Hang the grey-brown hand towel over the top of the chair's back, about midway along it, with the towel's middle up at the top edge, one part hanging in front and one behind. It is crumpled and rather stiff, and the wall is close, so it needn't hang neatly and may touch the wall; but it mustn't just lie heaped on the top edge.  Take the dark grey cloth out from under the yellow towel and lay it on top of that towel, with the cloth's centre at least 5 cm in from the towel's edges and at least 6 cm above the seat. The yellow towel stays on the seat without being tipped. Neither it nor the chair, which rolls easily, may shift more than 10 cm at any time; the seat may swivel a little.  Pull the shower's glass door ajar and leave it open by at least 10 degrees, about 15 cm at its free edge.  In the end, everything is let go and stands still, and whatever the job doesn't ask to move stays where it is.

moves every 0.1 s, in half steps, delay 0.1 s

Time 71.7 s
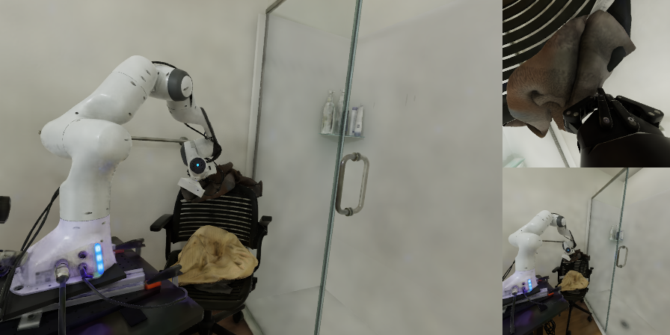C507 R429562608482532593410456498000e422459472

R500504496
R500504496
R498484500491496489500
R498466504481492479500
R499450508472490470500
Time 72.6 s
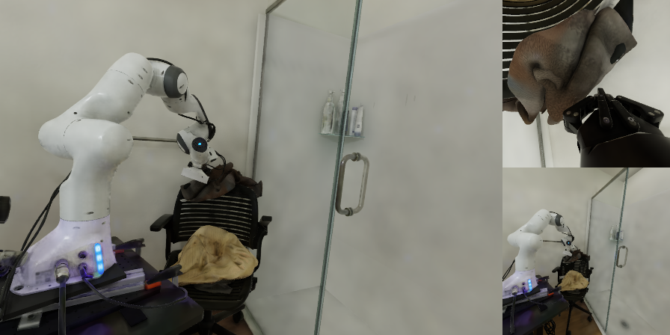C507 R430555609485553584403475498000e417456471

R499492546478490472500
R499512544479492478500
R501526540483494485500
R502530532485496489500
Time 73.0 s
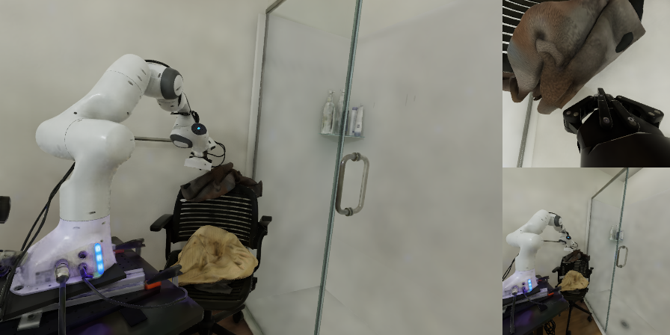C507 R430550615490564576401491495000e412458474

R502528526489496491500
R500524522488496493500
R498522522488494495500
R499522520488492495500
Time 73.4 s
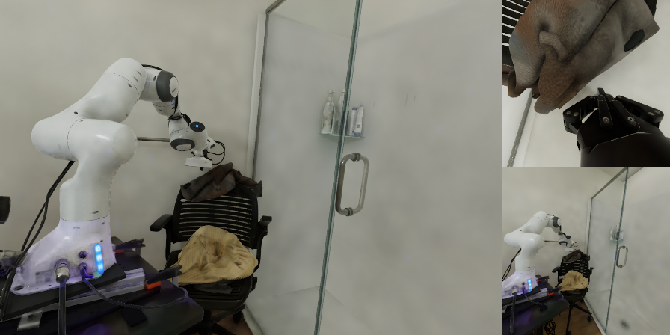C507 R431552619495568573400498495000e407461477

R497524516488492497500
R495524510490494499500
R496524504492496503500
R494524500494496504500
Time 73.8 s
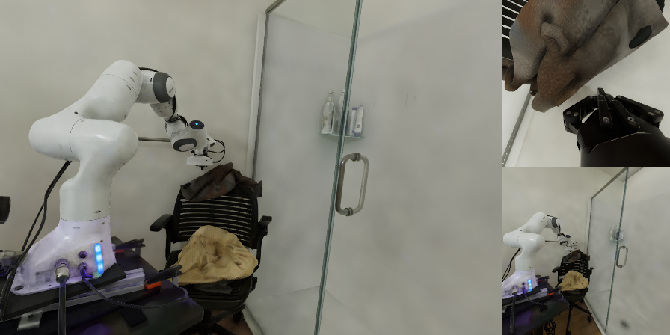C507 R432552622497571571400502494000e404463479

R494522498494494506500
R494522496494494506500
R494522496494494506500
R496518496496496504500
